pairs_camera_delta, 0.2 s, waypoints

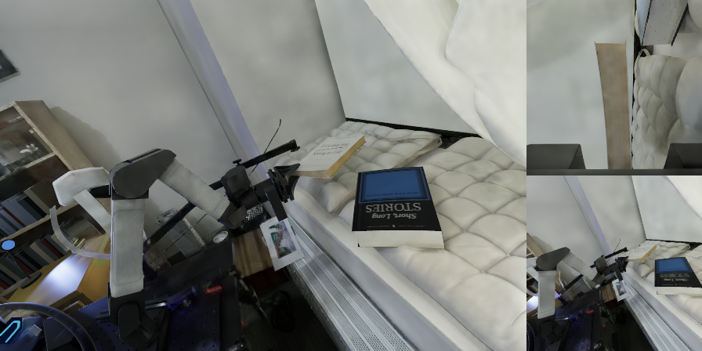R 103 -21 704, 91 -42 5, 37 84 40, 19. Camera 457, -39 -82 -42

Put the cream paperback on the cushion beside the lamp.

position x=+4 y=+10 z=-37 rotation rx=+0.4 ry=+1.0 rz=+0.6 grip=-19
